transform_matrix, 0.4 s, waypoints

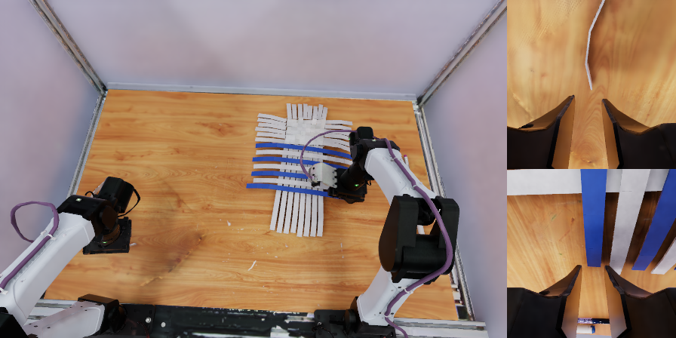R 340 -325 26, -6 14 -99, 99 -10 -8, 23. L 186 300 62, -6 34 -94, 99 14 -1, 29. Camera 49 -48 855, 41 1 -91, 2 -100 0
right matrix: 0.114 0.991 -0.063 0.340 0.984 -0.104 0.142 -0.325 0.134 -0.078 -0.988 0.026; gripper: 0.023
left matrix: -0.124 0.991 -0.058 0.186 0.931 0.136 0.339 0.300 0.343 -0.012 -0.939 0.062; gripper: 0.029

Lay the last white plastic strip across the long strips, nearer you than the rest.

right matrix: 0.114 0.991 -0.063 0.340 0.984 -0.104 0.142 -0.325 0.134 -0.078 -0.988 0.036; gripper: 0.029
left matrix: -0.139 0.989 -0.058 0.185 0.929 0.151 0.338 0.306 0.343 -0.007 -0.939 0.037; gripper: 0.030
